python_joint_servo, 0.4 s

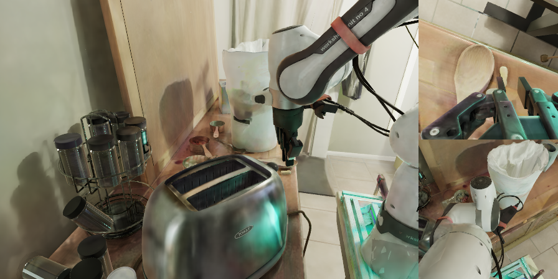R joints -43 -32 21 -168 5 134 -52, 264 -146 52, -11 -10 -99, -41 91 -4, 21. Camera 272 532 426, 28 -86 -43, -95 -30 -2
arm.servo_j([-0.747, -0.562, 0.373, -2.940, 0.084, 2.342, -0.901])
arm.gripper.move(0.021)

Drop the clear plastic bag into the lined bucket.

arm.servo_j([-0.772, -0.426, 0.364, -2.930, 0.087, 2.428, -0.877])
